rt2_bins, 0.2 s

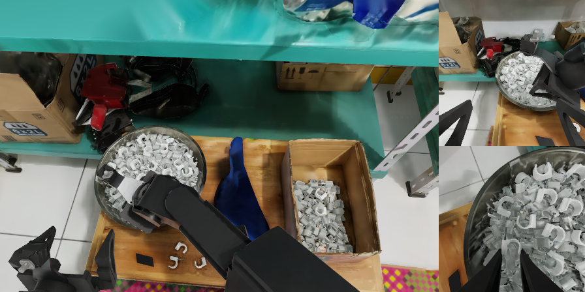R 531 183 60, 20 48 -86, 92 -39 0, 21. L 437 238 165, 93 2 -38, 2 -100 -1, 99. Camera 340 -21 711, 46 6 -89, 8 -100 -3

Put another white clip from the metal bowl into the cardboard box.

0 128 128 128 128 128 128 164 128 128 128 128 128 128 2
